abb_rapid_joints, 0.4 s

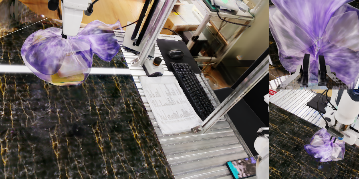R joints 8 -2 10 -131 -1 128 68, 483 156 240, 0 -1 -100, -10 -100 1, 13. Camera 327 -497 763, 44 57 -69, 90 -29 34
MoveAbsJ [8.0,-1.8,10.2,-130.6,-0.5,128.0,68.3], vmax, fine, tool0;
g_MoveTo 13.3;

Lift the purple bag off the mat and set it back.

MoveAbsJ [8.0,0.9,10.3,-132.4,-1.1,132.3,68.8], vmax, fine, tool0;
g_MoveTo 0.0;
